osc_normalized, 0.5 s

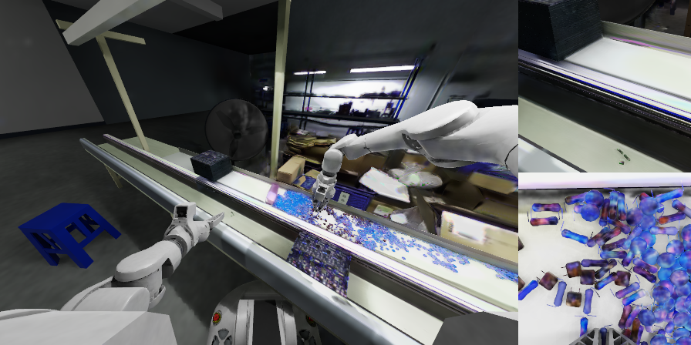R 464 -290 138, 8 -2 -100, 56 83 3, 3. L 311 239 256, 89 0 -46, 0 -100 0, 118. Base. Camera -116 26 709, 86 0 -51, 0 -100 0

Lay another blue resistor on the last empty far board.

[-0.054, 0.023, 0.051, 0.003, 0.021, -0.039, 1.00, 0.000, 0.000, 0.000, 0.000, 0.000, 0.000, -0.98, 0.000, 0.000, 0.000]
